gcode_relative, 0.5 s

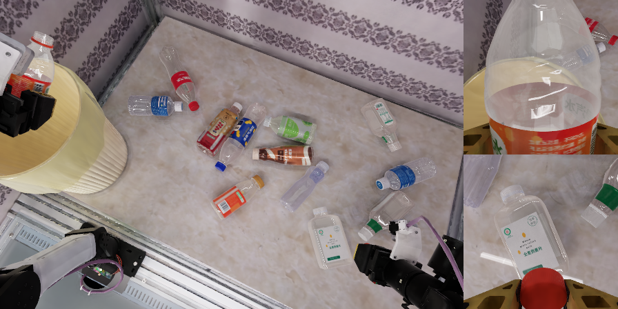R 260 -280 153, 29 26 -92, 20 -96 -21, 28. L 238 418 381, 63 22 -74, 1 -96 -29, 54. Camera 161 6 773, 28 13 -95, 41 -91 0

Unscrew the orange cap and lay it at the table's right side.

T1 G91 G1 X-13.0 Y-66.5 Z-36.1 A-8.6 B10.7 C-20.3 S0.0
T2 G91 G1 X-25.3 Y45.0 Z-84.0 A-17.8 B11.5 C26.0 S13.5
